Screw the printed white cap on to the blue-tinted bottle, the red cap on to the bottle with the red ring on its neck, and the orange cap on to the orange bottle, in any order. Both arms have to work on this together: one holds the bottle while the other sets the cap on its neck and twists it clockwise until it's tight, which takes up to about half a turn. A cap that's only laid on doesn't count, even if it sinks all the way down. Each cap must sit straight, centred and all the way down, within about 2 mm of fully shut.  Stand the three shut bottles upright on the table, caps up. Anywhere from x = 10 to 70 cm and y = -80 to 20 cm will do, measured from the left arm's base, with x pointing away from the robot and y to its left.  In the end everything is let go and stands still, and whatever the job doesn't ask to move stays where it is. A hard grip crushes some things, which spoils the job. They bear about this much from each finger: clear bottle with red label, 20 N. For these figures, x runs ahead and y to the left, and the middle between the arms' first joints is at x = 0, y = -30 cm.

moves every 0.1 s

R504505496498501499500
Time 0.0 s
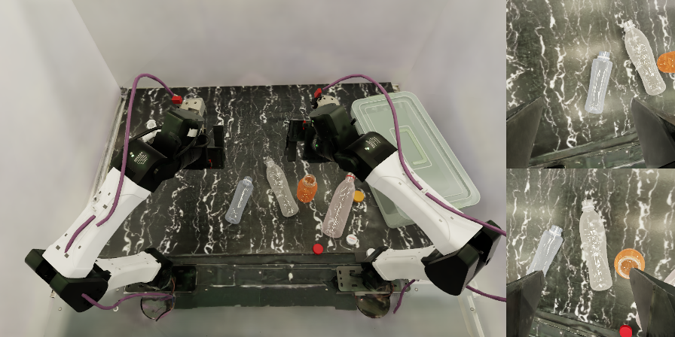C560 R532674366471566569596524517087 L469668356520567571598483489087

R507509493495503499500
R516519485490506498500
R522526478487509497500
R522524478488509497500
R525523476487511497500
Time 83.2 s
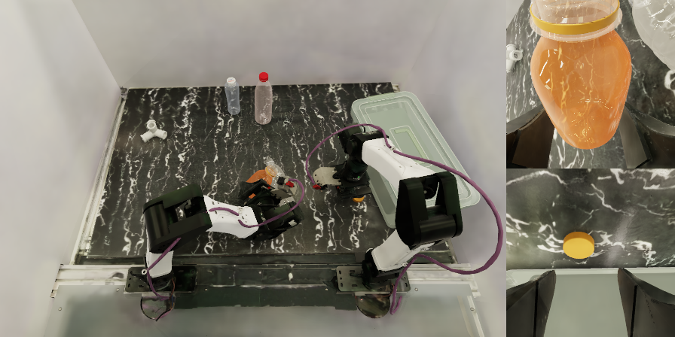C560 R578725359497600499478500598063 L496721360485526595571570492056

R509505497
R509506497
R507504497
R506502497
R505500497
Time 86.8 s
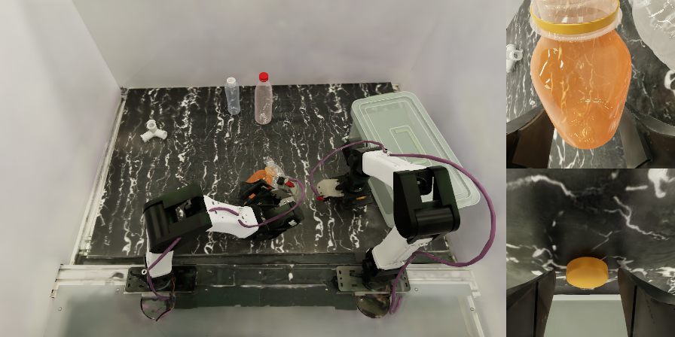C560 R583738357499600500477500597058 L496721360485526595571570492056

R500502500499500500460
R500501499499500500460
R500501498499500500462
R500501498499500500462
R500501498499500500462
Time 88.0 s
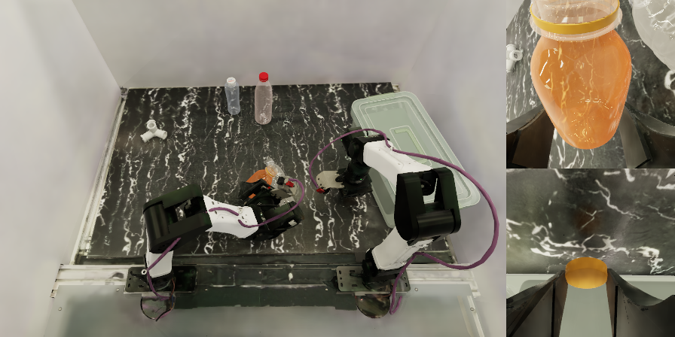C560 R580727361496600498475501597039 L496721360485526595571570492056

R455433506493493522490
R449437504490491524490
R444443502488490525490
R440449500487489525490
R437450499488489526490
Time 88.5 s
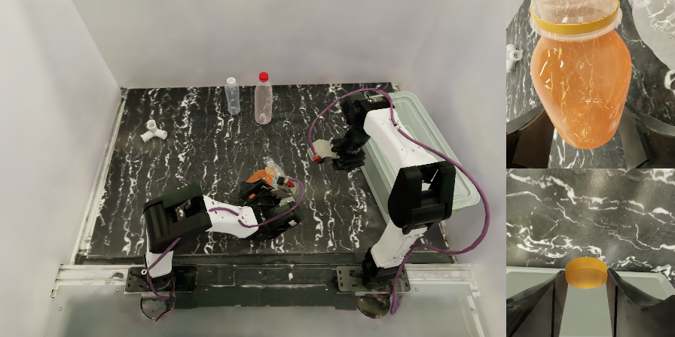C560 R565706370472596493467497594039 L496721360485526595571570492056

R438455496491490525490
R441461494493491524490
R446468491494492522490
R445473492494493522490
R442476493494493522490
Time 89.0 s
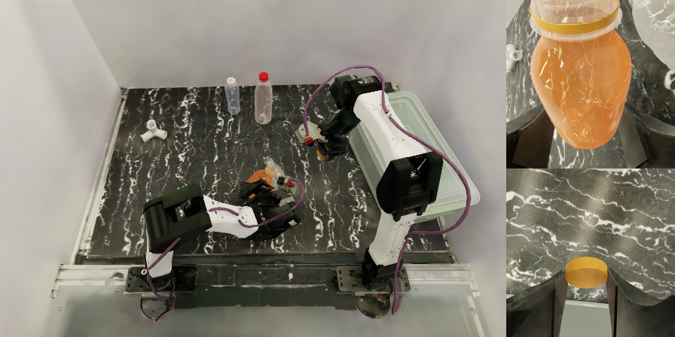C560 R548696374453587485459493591039 L496721360485526595571570492056

R443479493494493521490
R441485490491494520490
R443490487489494519490
R447493485488495518490
R454495483489497515490
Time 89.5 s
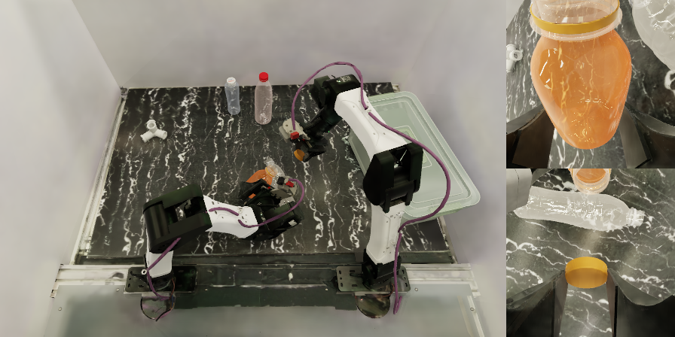C560 R531698373441576474453494588039 L496721360485526595571570492056

R461494484490498513490
R466493486492500511490
R470496488493500510490
R474498490493500509490
R478497490494500508490
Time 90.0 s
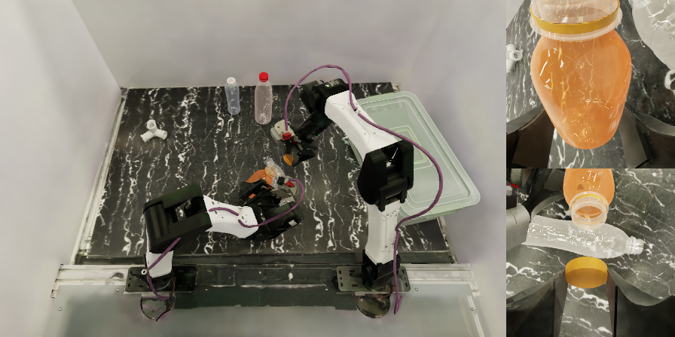C560 R524699370437571469452496588039 L496721360485526595571570492056

R479497490494500507490
R480498489495500506490
R480498488495500506490
R480499488495500506490
R482496490496501506490
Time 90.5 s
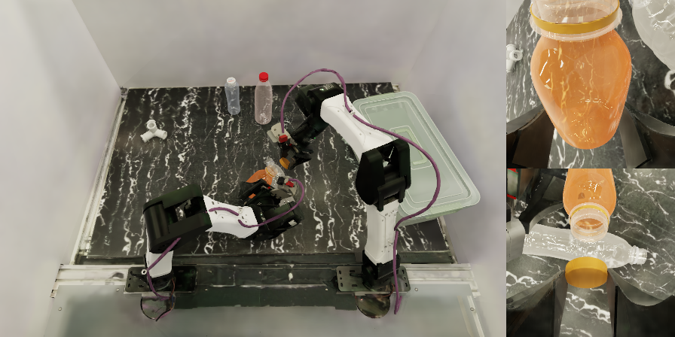C560 R521702369436569466452498587039 L496721360485526595571570492056

R484493492497501506490
R486491493497501505490
R487489493497500505490
R487489492497500505490
R487489492497500505490
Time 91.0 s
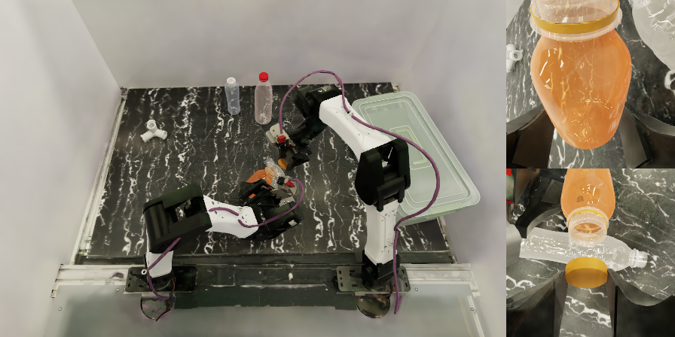C560 R520702368435568466452499588039 L496721360485526595571570492056

R489489493497500505490
R492491495499500504490
R496492498
R499494500
R500495500
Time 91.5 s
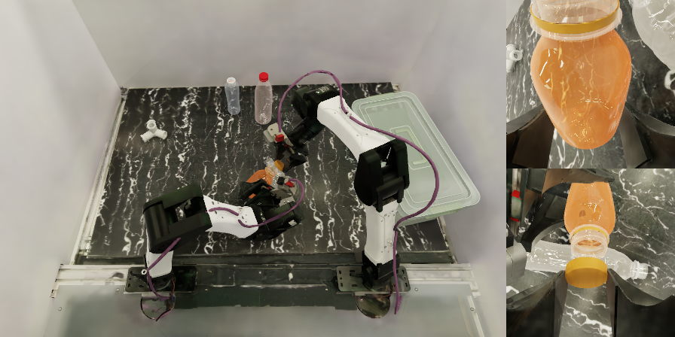C560 R517701367433565464452500588039 L496721360485526595571570492056

R501495501
R501496501
R501496501
R501496501
R501496501
R501497500
R501498500
hold
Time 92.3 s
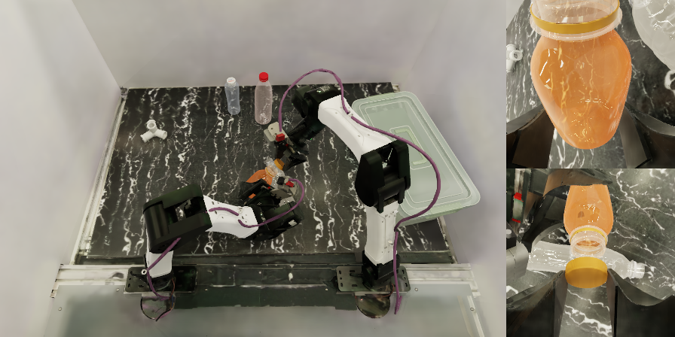C560 R517700367432565465452498588039 L496721360485526595571570492056

hold
R501502500
R501502500
R501502500
R501502500
R501502500
R501502500
R501501501
R500500501
R497502500
R495505498
R492510496
R488514494
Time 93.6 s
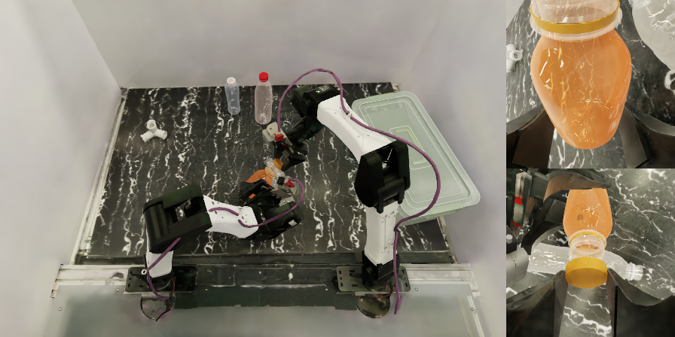C560 R516699366432565465452497588039 L496721360485526595571570492056

R487517494
R487518494
R489513497
R490512496
R490512495
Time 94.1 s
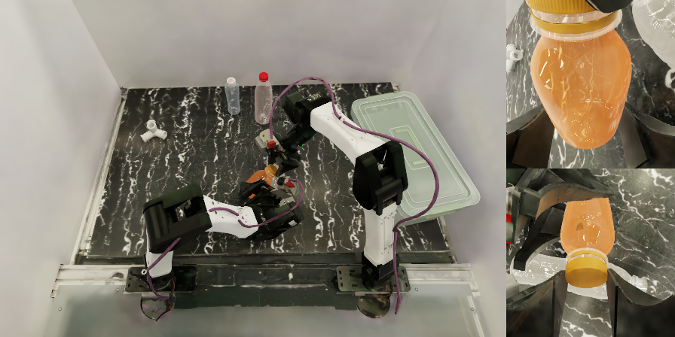C560 R512704365433565465452498588039 L495721360485526595570571491056

R492510496
R492510495 L502500501
R492511495485514492490 L502499501
R492511494470527485490 L502499501
R492511495458539479490 L502499501
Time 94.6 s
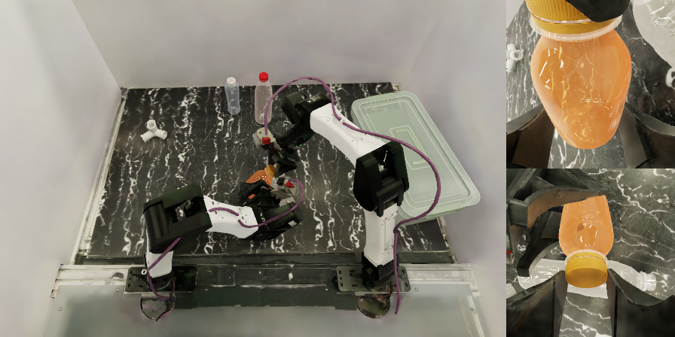C560 R511704365432566467461506592039 L495721360485526595570571491056

R491512495450546476490 L502499501
R491513494446549475490 L502500501
R491513494443551475490 L503499501
R492512494441552475490 L504499501
R492512493440553474490 L504498501
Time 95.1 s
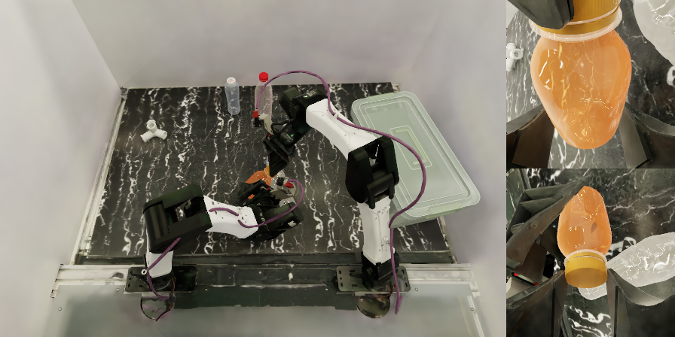C560 R511705366433568470527560575039 L495721360485527595570571491056

R492512492439553474490 L504498501
R492511492439554474490 L503498502
R491512493439554474490 L503497502
R491513492439554474490 L503498502
R490514492439554475490 L503498501
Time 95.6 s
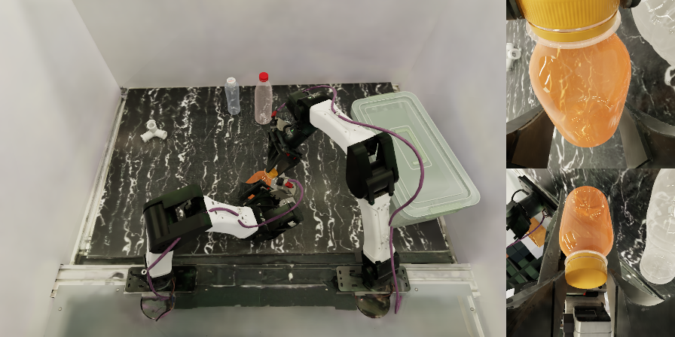C560 R512707366434568469572570501039 L495722360485528595571570490057

R500500500500500500490 L503497501
R500500500500500500490 L503495502
R499499503509493503490 L502494503503499499490
R499503502 L501498501
R499505501
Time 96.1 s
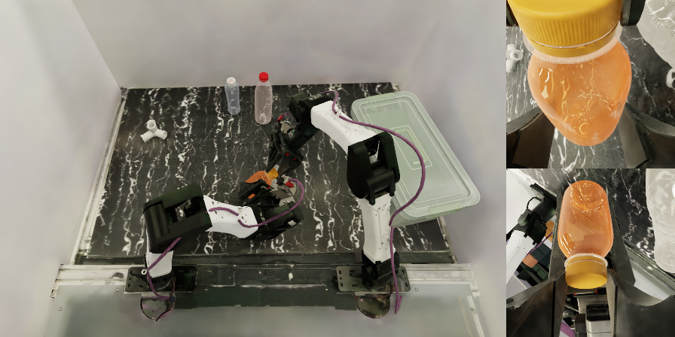C560 R512706365434568468574567490038 L495721360485526595570571491056

R499505501
R499505502496505498490
R499506501491510496490
R499506500486515493490
R499507500482519491490
R498508500480520491490
R500500500500500500490
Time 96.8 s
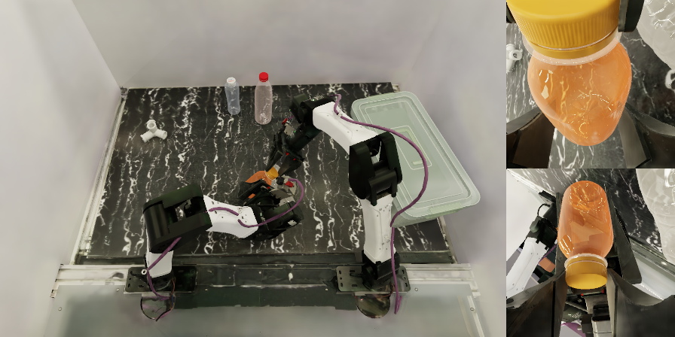C560 R512706365434568469575562476038 L495721360485527595571570492056

R500500500500500500490
hold
hold
hold
R499501501501499500518 L500500500500500500490
R499501501501499500518 L501501499499500499490
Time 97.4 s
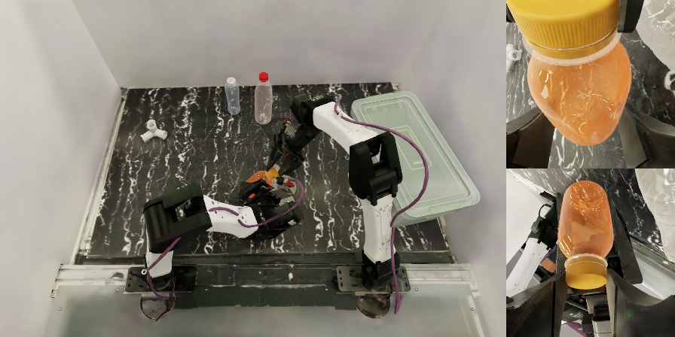C560 R512706365434568469575562476046 L496721361486526595572569492056

R509491505501499500517
R520481510 L497503498
R529472514 L493507497498500503490
R527482510 L492508496498500503490
R523492506495502499500 L492509496497500504490
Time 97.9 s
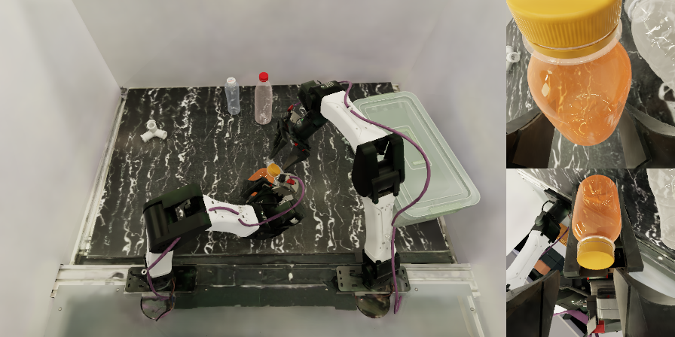C560 R517697370433569473574565482055 L498719361486525596574567494056

R516501499494501498500 L492509496496500504490
R516499500495500498500 L487509499496500502490
R518494504498500499500 L482507504497499498490
R516494506 L473504513498497492490
R517497506 L468497523500495485490
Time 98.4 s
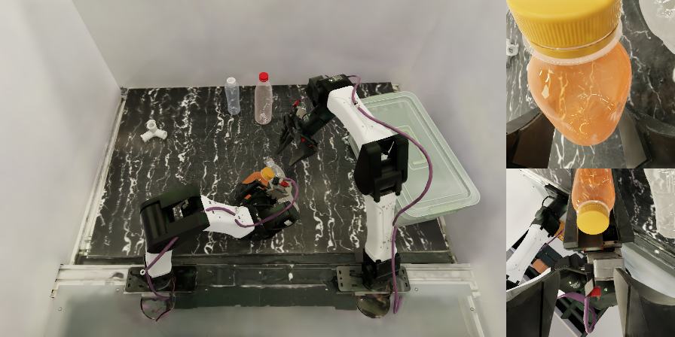C560 R521692370432569473573566483055 L491723361484529594573568492056

R514502503496501499500 L474491526502495483490
R510506501495501498500 L478489530503496482490
R507508501495501498500 L483490533504498481490
R506508502496501498500 L481492536504498481490
R506508503496501498500 L480490540505498481490
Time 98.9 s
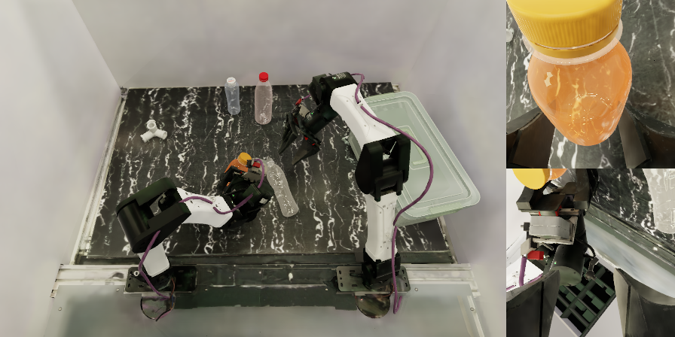C560 R523691370432568473573566483055 L478722372480531593585552501056

R506508503496501498500 L484488543507499480490
R505507503496502498500 L487486544508500481490
R504505501498501499500 L489487546509500481490
R503501500 L491487548510500482490
L494489548511501483490
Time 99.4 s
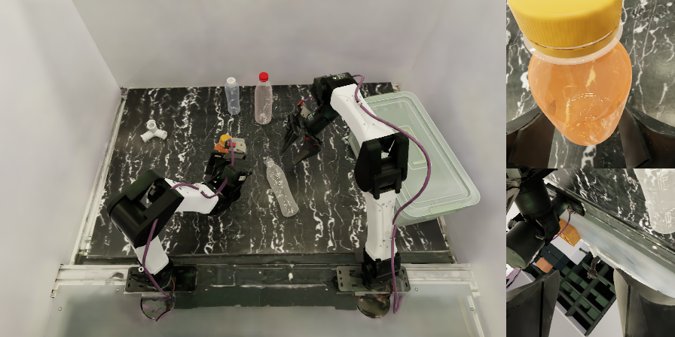C560 R524693371433568472574565481055 L470720385479530593593535509056

L498493551512501484490
L503492555514501484490
L507487557516501483490
L513489557518501483490
L517491556519500483490
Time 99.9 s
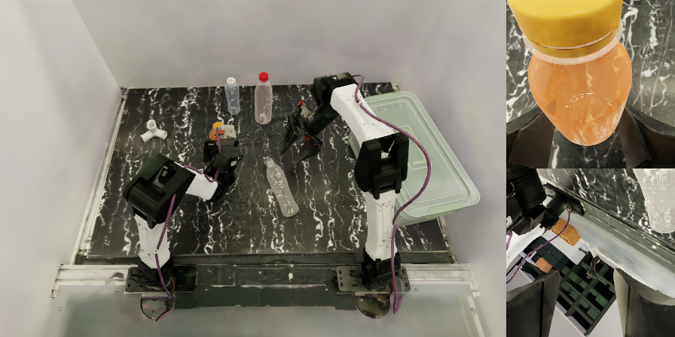C560 R524693371433568472574564481055 L466724401479525595597521515056

L519493550519500484490
L520500542518500486490
L519504536518500487490
L515507528515500489490
L510510520513500491490
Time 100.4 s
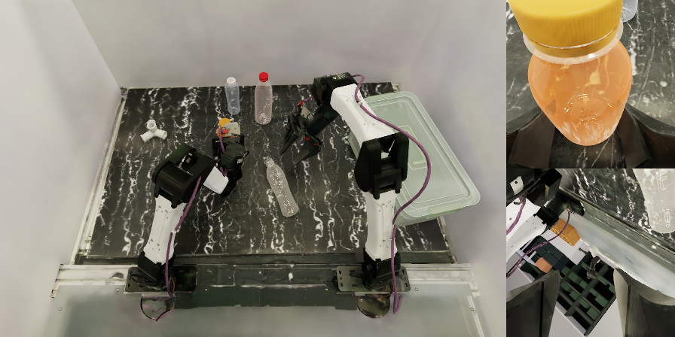C560 R524693371433568471574564481055 L473733414481515597598507518056

L506503512511500493490
L504499510509500494490
L503498507506500496490
L502498506505500497490
L502498506504500498490
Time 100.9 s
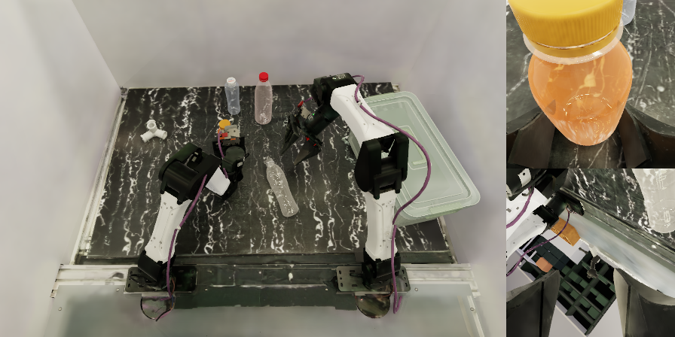C560 R524694371433568471574564480055 L473734416481511598598502519056

L502497506504500498490
L502497506503500499532
L502497505503501499532
L501498505503501499530
L501498503
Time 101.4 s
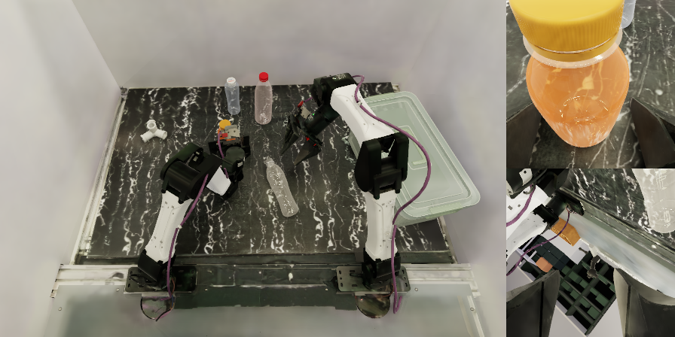C560 R524694371433568471574564480055 L474734416481509598598500520086

L500497503
L499497502
L499498501
L500497496
L501496491
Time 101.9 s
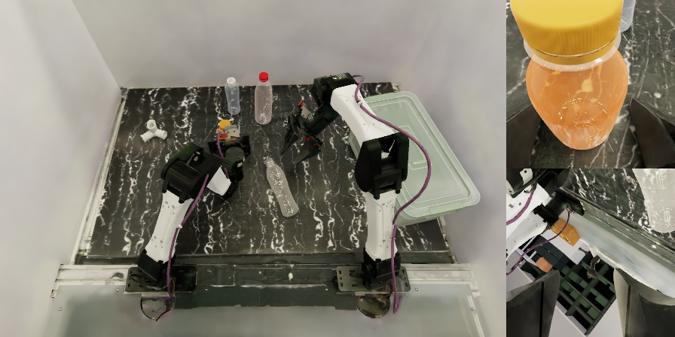C560 R524693371433568471574564481055 L474734417481507598598499520086

L503493479
L505490469
L504487471
L507482472
L504480477
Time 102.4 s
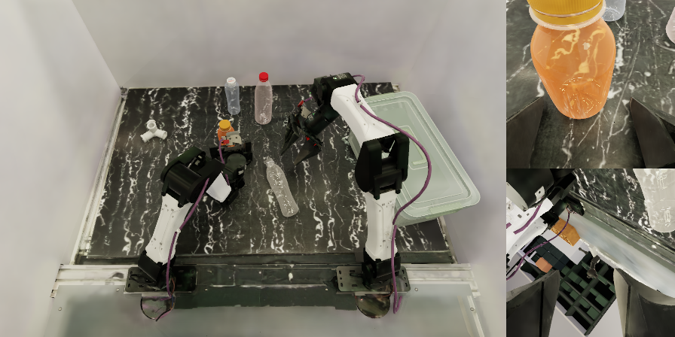C560 R524693371433568471574564481055 L476733409483508598599500517086

L501480477
L500481480
L500484482
L500488486
L500490486
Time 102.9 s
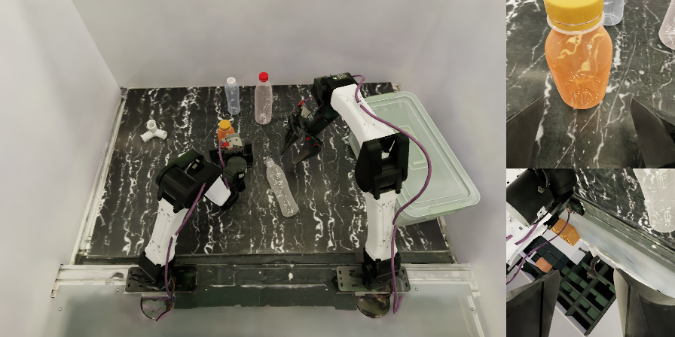C560 R524693371433568471574564481055 L476728405482507598598500518086

L499490486
L499490485
L500489485
L500491487
L499494489
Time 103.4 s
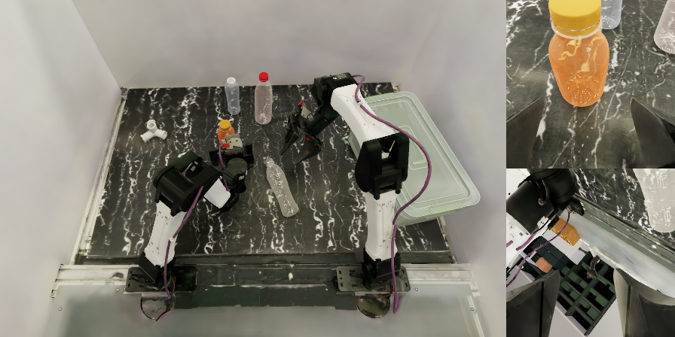C560 R524693371433568471574564481055 L477725403482506598598498518086

L498497490
L497499491497499501500
L497499491497499501500
L498499491
L499498493
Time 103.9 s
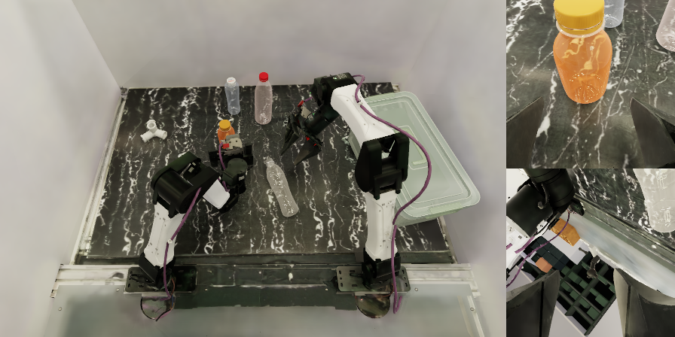C560 R524693371433568471574564481055 L477725401481507598598500519086

L500500496
L499502498
L498503499
hold
hold
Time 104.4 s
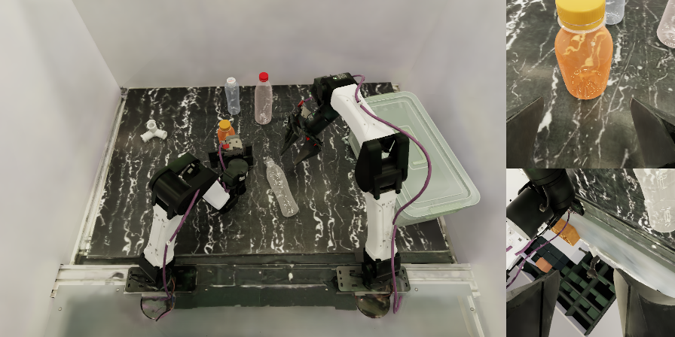C560 R524693371433568471574564481055 L476725400481508598598500520086

hold
hold
hold
hold
hold
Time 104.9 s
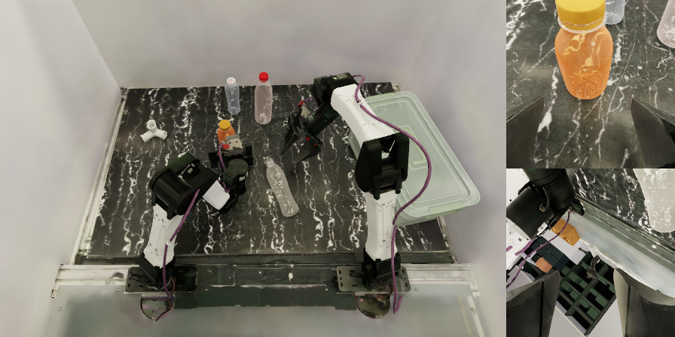C560 R524693371433568471574564481055 L476725400481508598598500520086

hold
hold
hold
hold
hold
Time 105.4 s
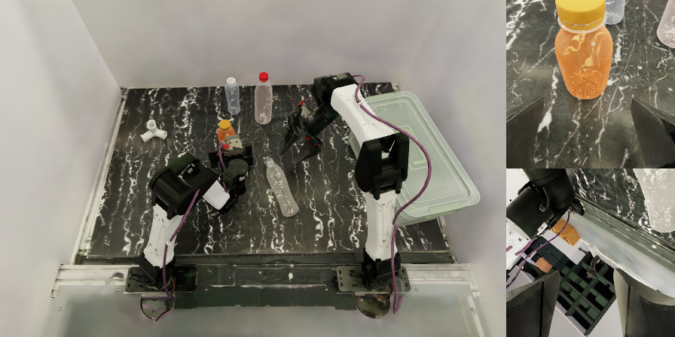C560 R524693371433568471574564481055 L476725400481508598598500520086

done
